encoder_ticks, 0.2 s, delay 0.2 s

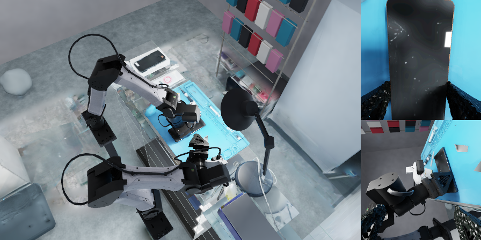R joints -22 63 34 -34 -69 36, 252 -162 160, 51 79 -33, -28 -21 -94, 93. L joints -44 110 71 -40 -12 -43, 302 -13 19, 28 1 -96, 0 -100 -1, 74. Camera -39 -493 1038, 30 44 -85, 83 -56 0
1797,2770,2436,1667,1268,2458,93,1548,3300,2859,1595,1914,1554,74

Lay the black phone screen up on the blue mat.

1797,2770,2436,1667,1268,2458,94,1548,3300,2862,1589,1914,1554,61
